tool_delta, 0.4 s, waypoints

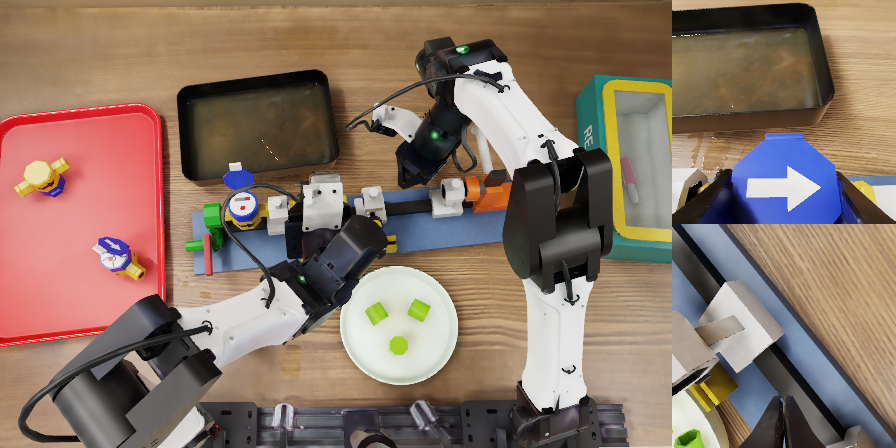R 111 839 346, -32 90 -28, 55 42 72, 3. L -27 807 303, -11 50 86, 99 1 11, 44. Camera 906, 0 95 31, 100 0 0

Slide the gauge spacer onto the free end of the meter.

R499499499500500500499 L502500499501501498488
